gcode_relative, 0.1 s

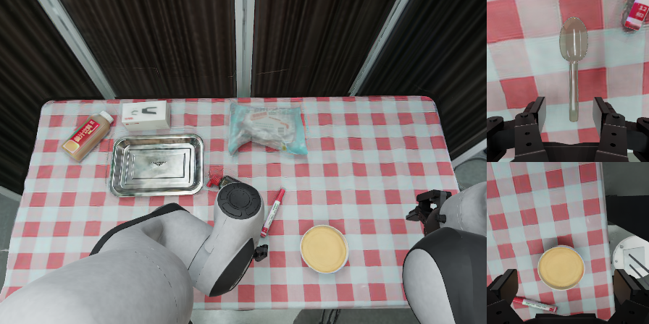R 327 -241 297, -1 1 -100, -100 0 1, 85. L 287 66 54, -16 1 -99, 1 -100 -1, 43. Camera 201 36 882, 37 6 -93, 15 -99 0

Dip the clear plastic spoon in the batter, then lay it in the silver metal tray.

T2 G91 G1 X-0.4 Y0.0 Z-2.8 A0.0 B0.0 C0.0 S43.4
